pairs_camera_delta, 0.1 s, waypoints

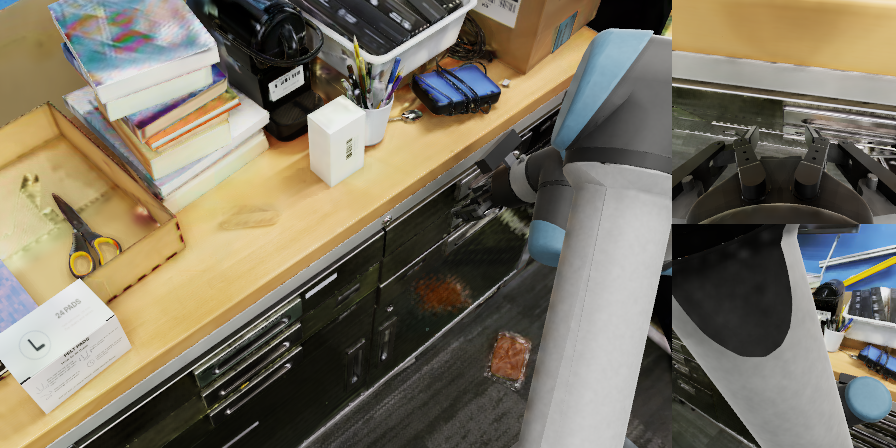R 247 -41 1230, -43 20 88, 66 -60 46, 60. Camera 1176, 0 -61 -80

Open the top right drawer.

position x=-8 y=-6 z=+5 rotation rx=-0.1 ry=-0.1 rz=-0.2 grip=-1
